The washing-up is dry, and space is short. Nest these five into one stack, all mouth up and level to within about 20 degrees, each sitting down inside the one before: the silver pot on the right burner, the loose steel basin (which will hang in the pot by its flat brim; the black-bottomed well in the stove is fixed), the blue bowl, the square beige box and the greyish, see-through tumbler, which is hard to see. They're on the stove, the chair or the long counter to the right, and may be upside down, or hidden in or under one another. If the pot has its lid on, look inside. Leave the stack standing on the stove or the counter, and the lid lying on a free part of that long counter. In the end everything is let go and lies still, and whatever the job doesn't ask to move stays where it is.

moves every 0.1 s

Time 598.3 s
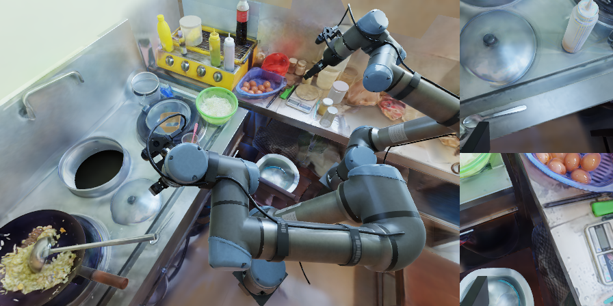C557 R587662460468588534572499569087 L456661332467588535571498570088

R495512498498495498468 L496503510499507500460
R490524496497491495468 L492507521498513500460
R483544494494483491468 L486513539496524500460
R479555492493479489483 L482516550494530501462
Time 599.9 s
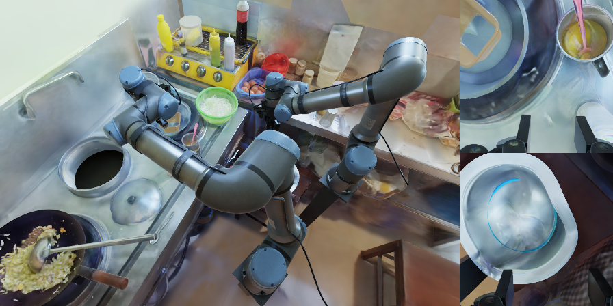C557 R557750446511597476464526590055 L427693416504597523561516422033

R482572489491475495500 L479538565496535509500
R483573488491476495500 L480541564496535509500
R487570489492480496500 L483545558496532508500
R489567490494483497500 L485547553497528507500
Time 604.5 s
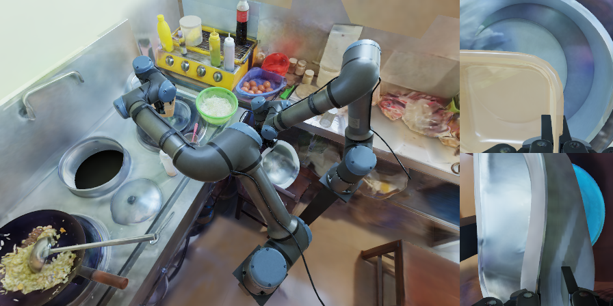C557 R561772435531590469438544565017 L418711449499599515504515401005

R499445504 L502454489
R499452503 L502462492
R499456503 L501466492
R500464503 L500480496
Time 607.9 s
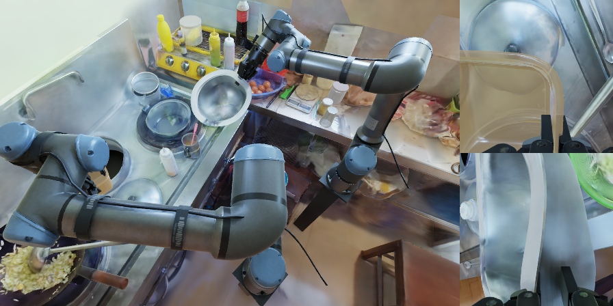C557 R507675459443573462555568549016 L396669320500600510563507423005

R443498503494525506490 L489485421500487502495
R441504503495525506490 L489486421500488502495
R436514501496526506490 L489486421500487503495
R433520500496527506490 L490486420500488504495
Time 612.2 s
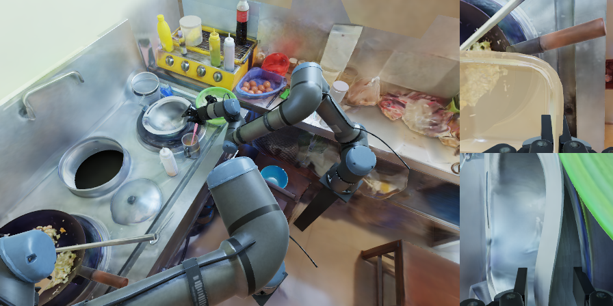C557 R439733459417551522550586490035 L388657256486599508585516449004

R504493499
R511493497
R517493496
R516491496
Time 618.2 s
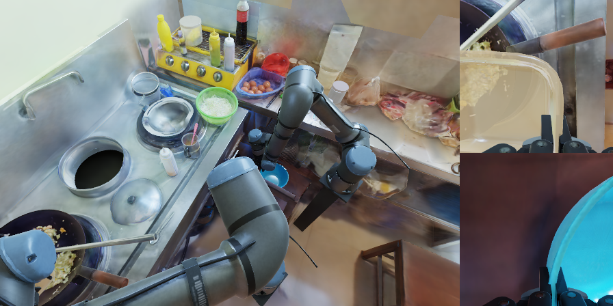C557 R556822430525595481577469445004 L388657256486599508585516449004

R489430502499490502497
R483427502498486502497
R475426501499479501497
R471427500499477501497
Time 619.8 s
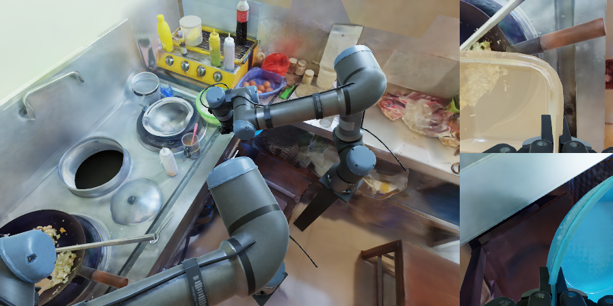C557 R505722430524594524572466560004 L388657256486599508585516449004

R443451512502465498497
R439457515501464498497
R436469519500464498497
R437477521499465498497
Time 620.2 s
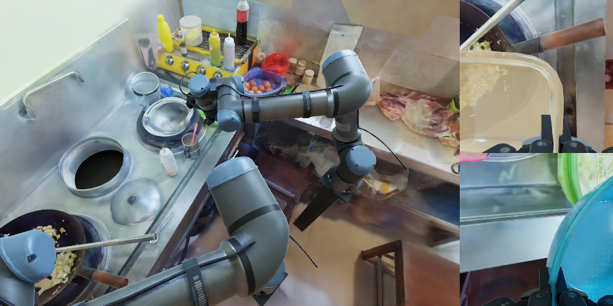C557 R482707435512593534538464585004 L388657256486599508585516449004

R437488523499466498497
R437494523498467498497
R436504521498467499497
R436510520498467499497
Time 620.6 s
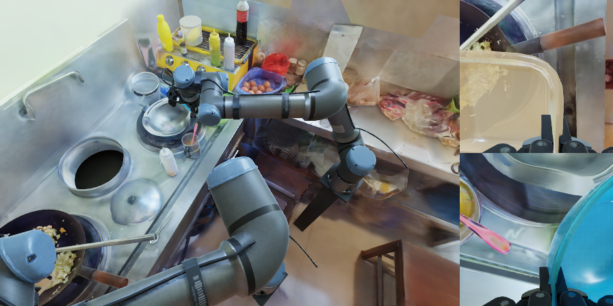C557 R461704442501594534503466594004 L388657256486599508585516449004

R435522517498467499497
R434530515498467499497
R442541511498473499497
R450546509498479500497
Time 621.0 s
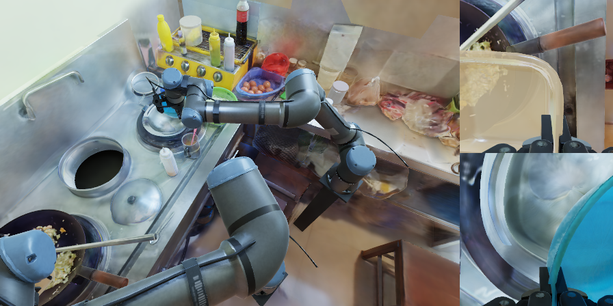C557 R438714447488595530464468588004 L388657256486599508585516449004

R465546506499489500497
R474544505499494500497
R484535503
R487528503
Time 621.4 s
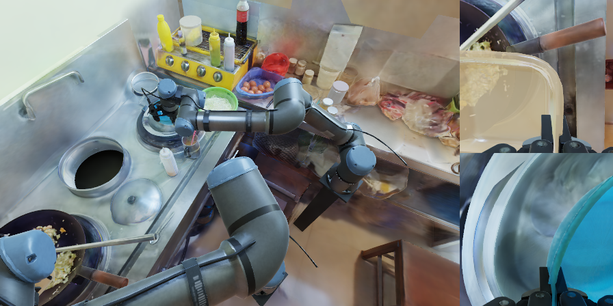C557 R426731449485595527455469584004 L388657256486599508585516449004

R494515502
R498507501
hold
hold
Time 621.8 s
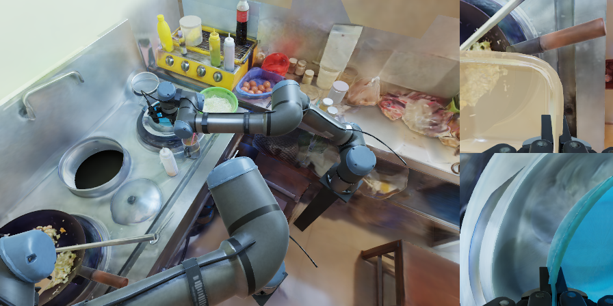C557 R425733449485595527455469584004 L388657256486599508585516449004

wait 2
R500508501
R500517501
R500524500
R501527500
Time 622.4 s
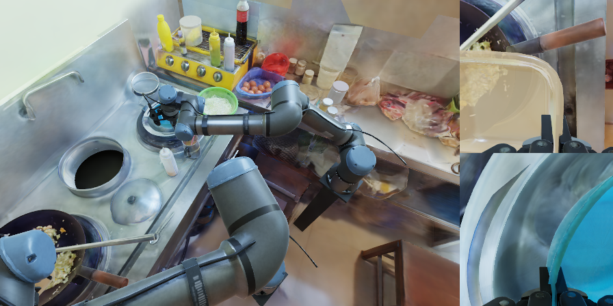C557 R425737450485595527455469584004 L388657256486599508585516449004

R500521500
R500515500
R500510500
R501509500
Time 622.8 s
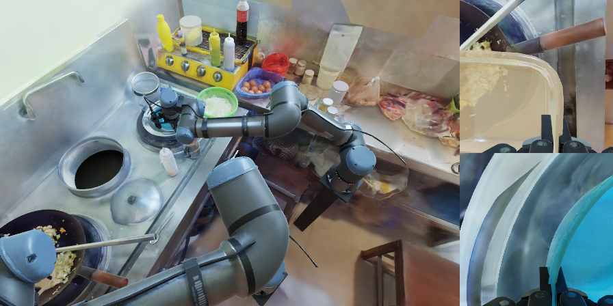C557 R425743450485595527455469584004 L388657256486599508585516449004

R500507500
R500505500
R500503500
hold
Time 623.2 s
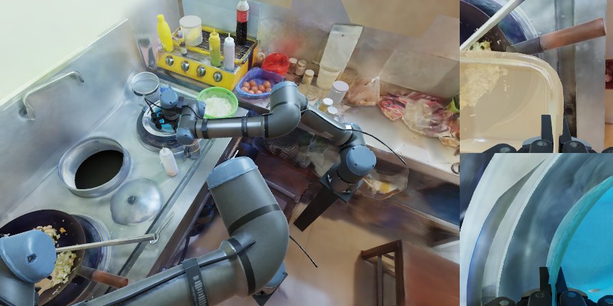C557 R425744450485595527455469584004 L388657256486599508585516449004

hold
R500501500500500500514
R500501500500500500511
R501494498500500500511
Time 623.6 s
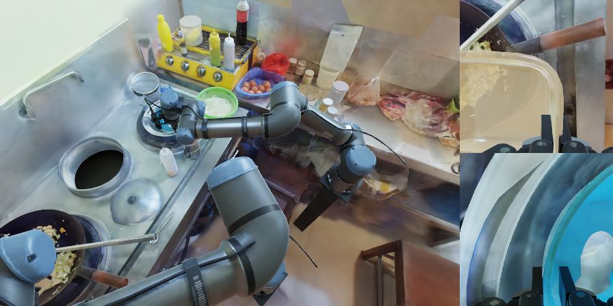C557 R425744450485595527455469584014 L388657256486599508585516449004

R502487496
R503472490
R503461485500501501500
R496449469497503505500
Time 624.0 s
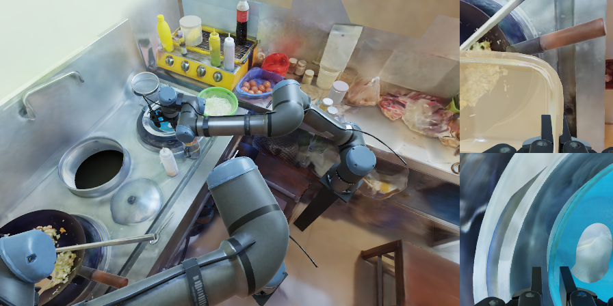C557 R426735446485595527456470585014 L388657256486599508585516449004

R489445457494505509500
R481447442491506512500
R478452438490507513500
R475460432489507514500
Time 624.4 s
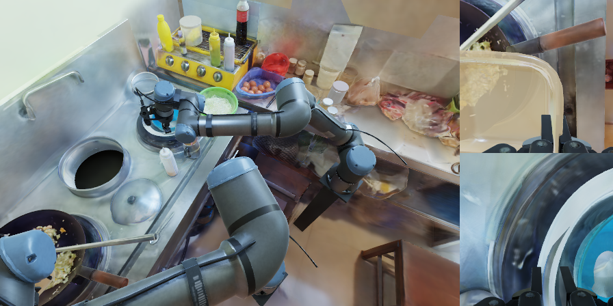C557 R421720428476595519465473590014 L388657256486599508585516449004

R475465430489508515500
R478475426489507514500
R481482424489507513500
R486494422489507511500
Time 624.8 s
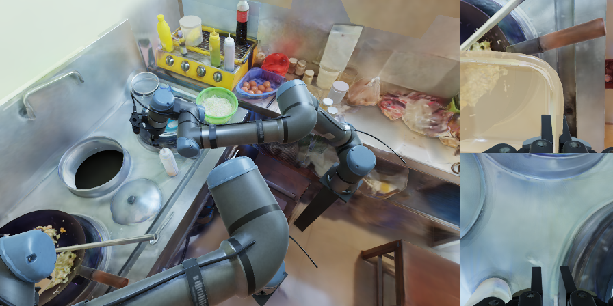C557 R413711402461591509478481596014 L388657256486599508585516449004

R488502421490507511500
R492513422490506510500
R493518424491505510500
R494525431491504509500
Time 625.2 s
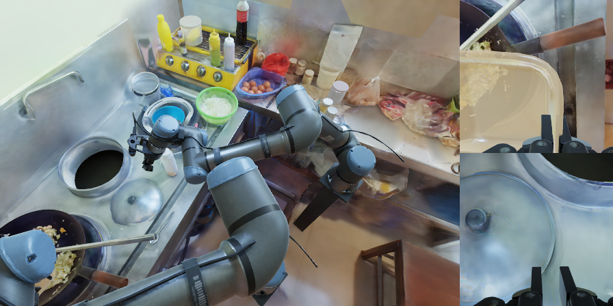C557 R409715374449586501488492599014 L388657256486599508585516449004

R492529435493504508500
R489535451494503506500
R487535462496502504500
R486530480498501502500
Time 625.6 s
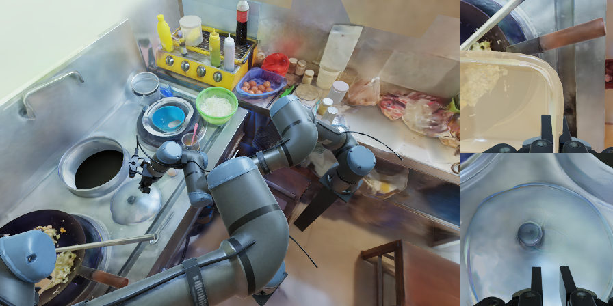C557 R405728353442581496493499600014 L388657256486599508585516449004

R486525487
R490513496
R496505498
R500498499
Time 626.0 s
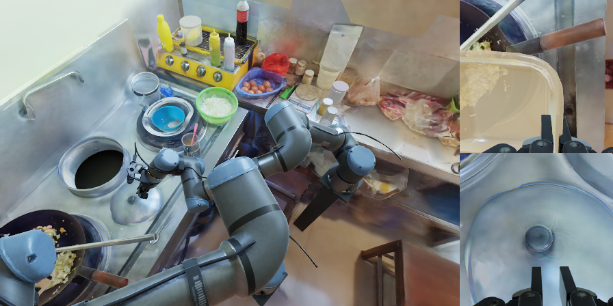C557 R402733351442581496493499600014 L388657256486599508585516449004

hold
R500498499
R500498499
R500498499
R500498500
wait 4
R493508498499500500540
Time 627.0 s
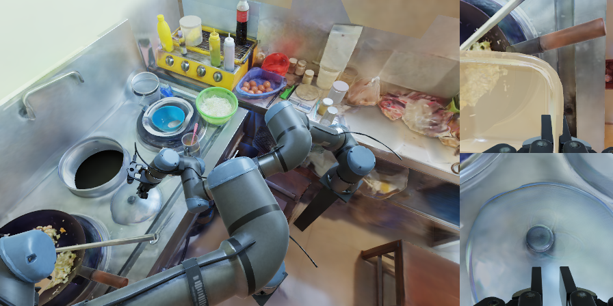C557 R402733351442581496493499600015 L388657256486599508585516449004

R487516496499500500540
R482524495500500500540
R483526496500500500533
R482527497500500500521
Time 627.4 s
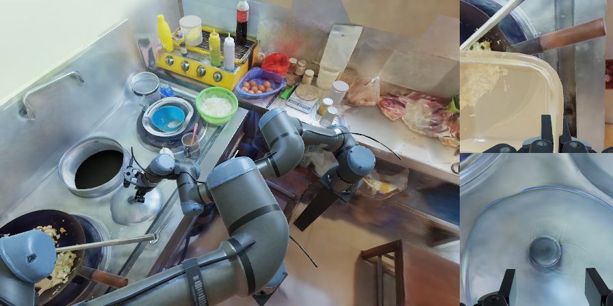C557 R397739350441581496493500600051 L388657256486599508585516449004

R482527496500500500509
R482527498
R483527499
R485525500
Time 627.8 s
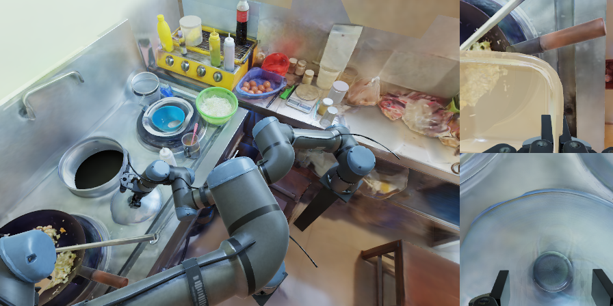C557 R389748348441580496493500600060 L388657256486599508585516449004

R487523500
R492515500
R497509500
R500504501
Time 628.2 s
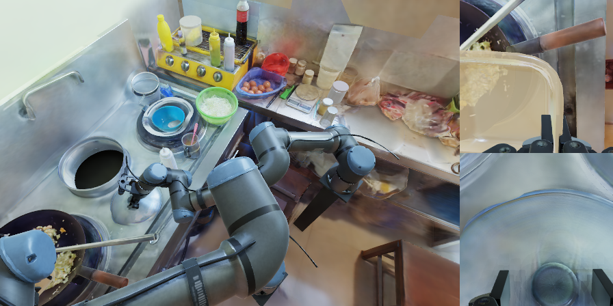C557 R387752348441581496493500600060 L388657256486599508585516449004

R501504501
R500503501
R500503501
hold
R501502500
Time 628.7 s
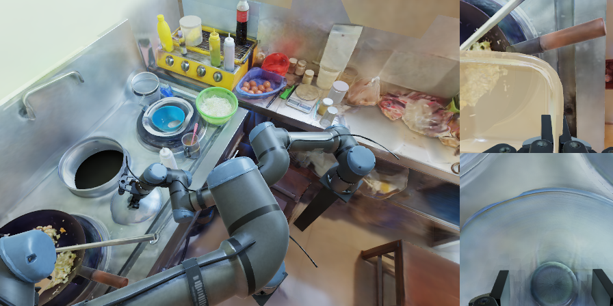C557 R387753348441581496493500600060 L388657256486599508585516449004

hold
hold
hold
hold
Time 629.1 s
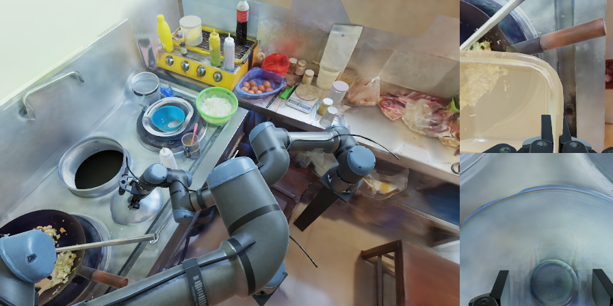C557 R387753348441581496493500600060 L388657256486599508585516449004

R499499500500500500460
R499498500500500500460
R500499500500500500460
R501502500500500499460
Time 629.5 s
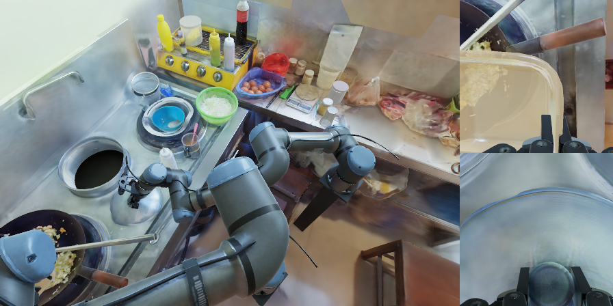C557 R387753348441581496493500600031 L388657256486599508585516449004

R500490500500500500470
R500479500500500499470
R501455501500500500470
R501438501
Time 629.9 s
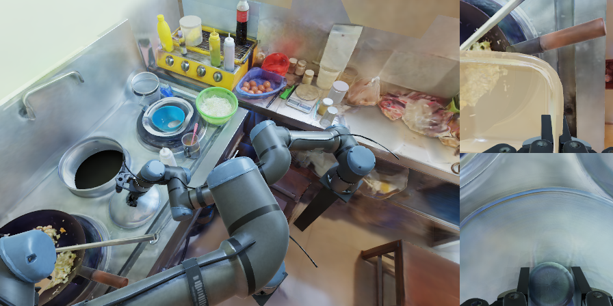C557 R387744348442581496493500600031 L388657256486599508585516449004

R509424503499503500490
R515422505498504499490
R525422508497506498490
R529426509497507497490
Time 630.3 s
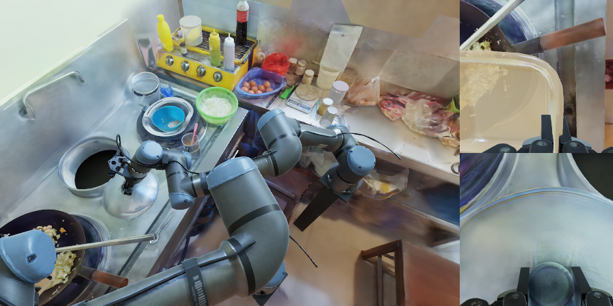C557 R393717350444583497498502600031 L388657256486599508585516449004

R536429514497509497490
R539431516498510498490
R544439521497510498490
R546445524496511497490
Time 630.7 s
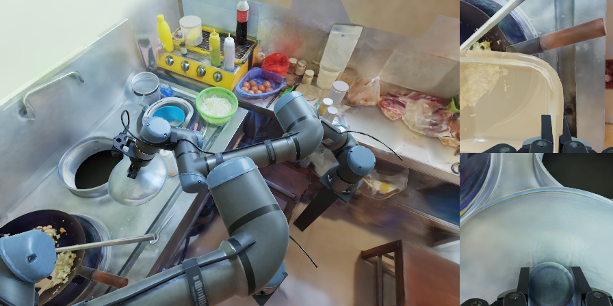C557 R406696356446584501509505599031 L388657256486599508585516449004

R545459527496511497490
R542469528496511497490
R535481525497509498490
R529485521497508498490
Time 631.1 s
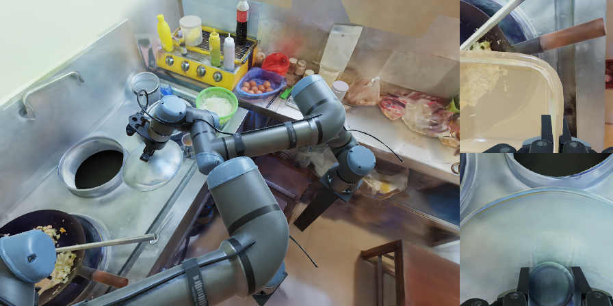C557 R421685366450586504523509597031 L388657256486599508585516449004

R516492511499504499490
R507495505
R500498500
R500498500
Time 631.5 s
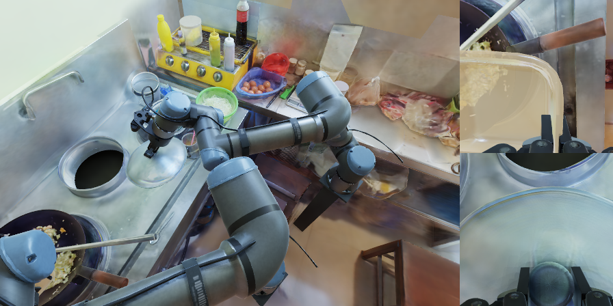C557 R425683368451587504527510596031 L388657256486599508585516449004

R500497500
R500497500
R500498500
R500498500
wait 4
R512497508499504499490
R524495515498507498490
R544494528498513497490 L500503511500502499495
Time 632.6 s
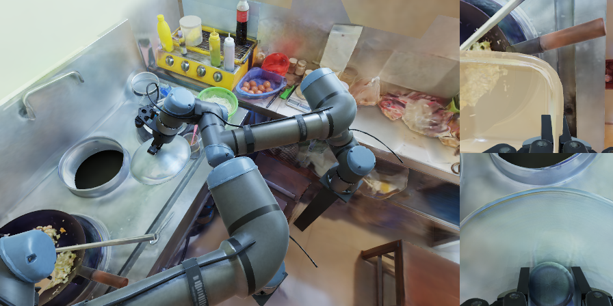C557 R431681372452588506532511594031 L388657256486599508585516449004

R554494534498516497490 L501506523500505498495
R565495539499520496490 L504511544500509497495
R568497539500520496490 L506515556500511496495
R571501539501521496490 L508517569500513496495
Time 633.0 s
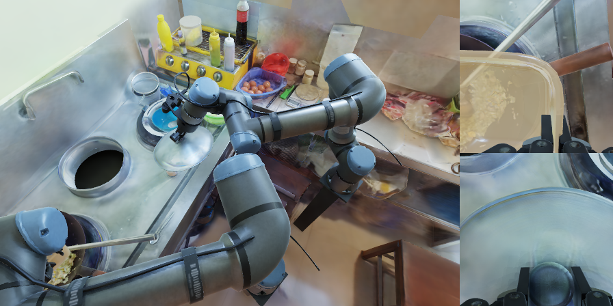C557 R454679385459590516554510584031 L389661272491599509579512440004

R571502538501521497490 L508517573500513497495
R571503537501522497490 L509518576500514497495
R572504536502522497490 L509517576500514497495
R572505535502521497490 L509518575500514497495
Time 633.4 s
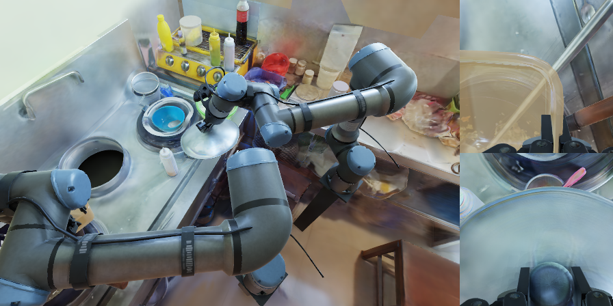C557 R481680399468591528575506566031 L392667300497599510567510427004

R572506535501521497490 L508520575500514497495
R572506534501521497490 L509521575500514497495
R573507534501522497490 L509521576500514497495
R573507533501521498490 L509520575500514498495
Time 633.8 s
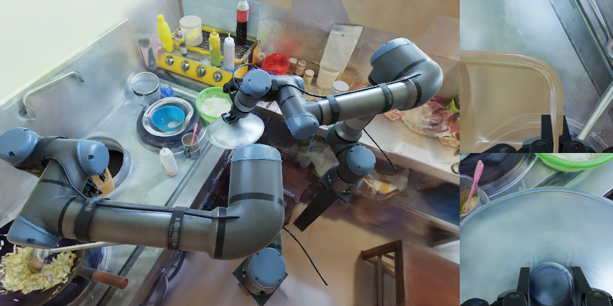C557 R507682411480591536590502543031 L395675328503599510553507416004

R573507533500521498490 L509520576501514499495
R573507533500521498490 L510520575501514500495
R573508532500522498490 L510520576501514500495
R573508531501522498490 L510521575500513500495
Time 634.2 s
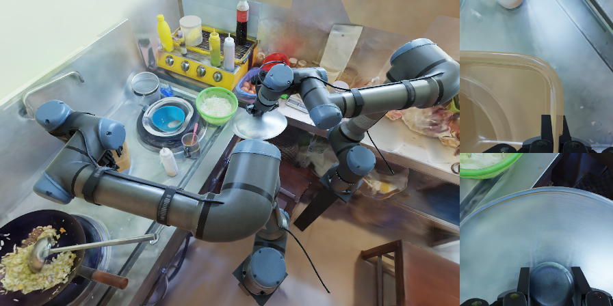C557 R534684423493591540598500517031 L399682356505599511537508408004

R573508531501521498490 L510521575500513500495
R574508530500521498490 L511522575501513500495
R574508530500522498490 L511522575501513501495
R574508528500522498490 L511523575501513501495
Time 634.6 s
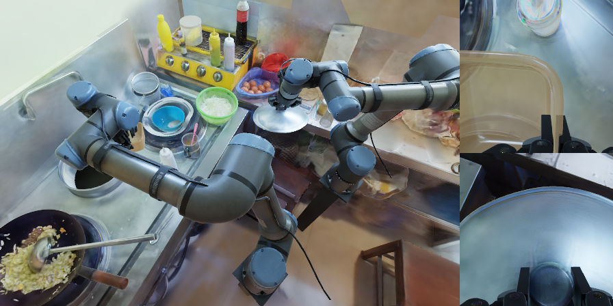C557 R561686434506591540599498490031 L403690384506599511521509403004

R575509527500522498490 L512524575501513502495
R576509526499523498490 L511525574502513502495
R576509525499523498490 L512526573502512502495
R576508523499524498490 L512527573502512502495
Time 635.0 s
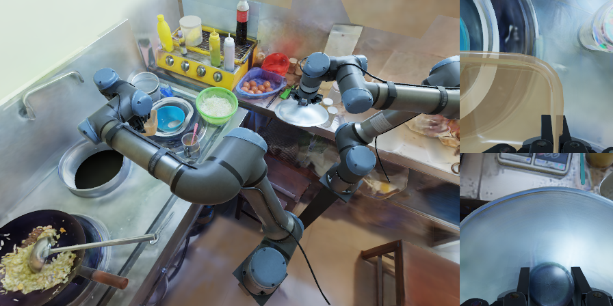C557 R589689444519591536592496462031 L407699411505599512505511401004

R576509521500523498490 L512529572502511503495
R577509519500524498490 L512533571502511503495
R577509518499524498490 L512536570502510503495
R578509516499525498490 L511540562502509503495
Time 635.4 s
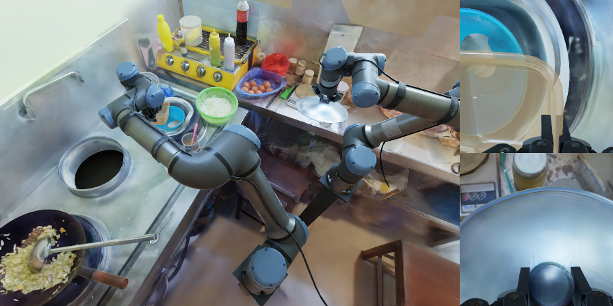C557 R613691450529591530579495439031 L411710434504599513493514401004

R578510514499525498490 L509542555502507502495
R578512511501526497490 L506542540501504501495
R578513510501526497490 L504540532
R578515508502526497490 L503533520
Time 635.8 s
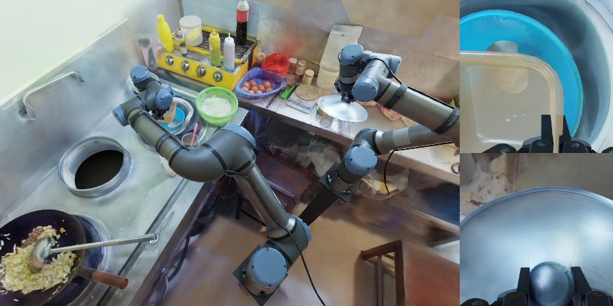C557 R646695456541590517551493414031 L414726452503599515486515402004

R578517506502525497490 L502526515
R577522505503525495490 L501514507
R576525504503524494490 L500506503
R572533506503523493490
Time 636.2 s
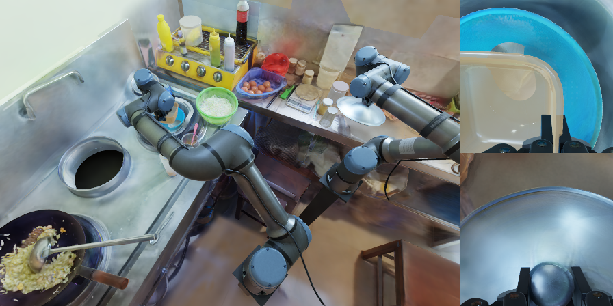C557 R674703458550587507522495403031 L414731454503599515486515402004

R568539508504522493490
R556547513504517493490
R547549516504512493490
R531548514502506495490
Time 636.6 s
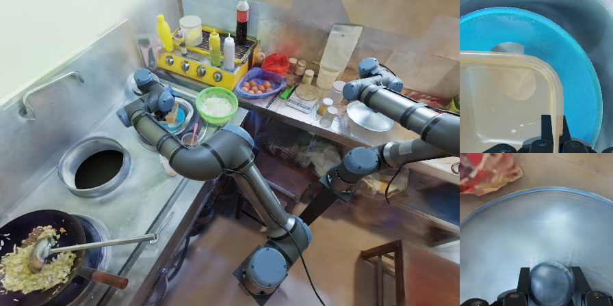C557 R692717462557582501503499400031 L414731454503599515486515402004

R523544510501503497490
R513535505
R510528503
R505515500
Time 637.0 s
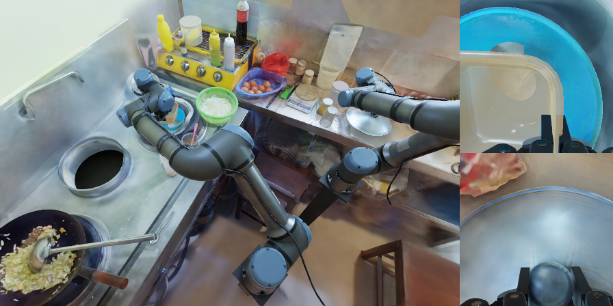C557 R698731466559581501500501400031 L414731454503599515486515402004

R503507499
R501502499
R501502499
R501502499
R501501499
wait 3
R500509499 L501509500
R500518499 L502517500
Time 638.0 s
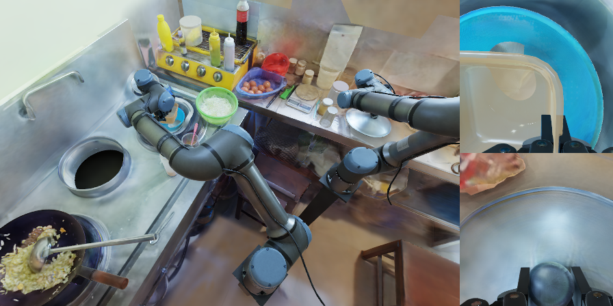C557 R699733465559581500500500400031 L414733455503599515486515402004

R500520500 L502524500
R500514501 L501524500
R500509500 L501519500
R500507500 L501514500
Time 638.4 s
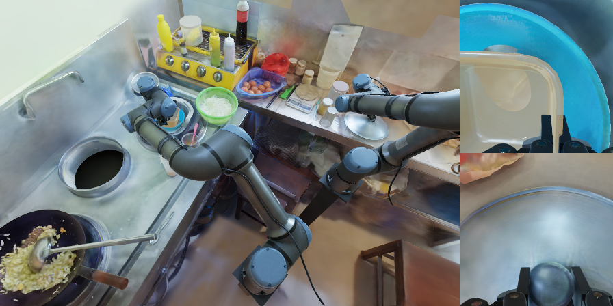C557 R699738465559581500500500400031 L415740455503599515486515402004

R500504500 L501509500
L500508499
L501504499
L501502499
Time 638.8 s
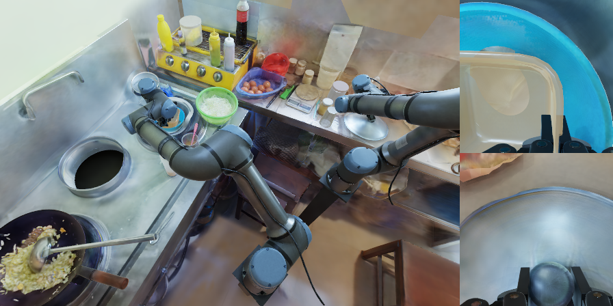C557 R699739465559581500500500400031 L415742455503599515486515402004

hold
hold
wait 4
R499500500500500500530 L500499500501500501514
R499499500500500500530 L499499500501500501510
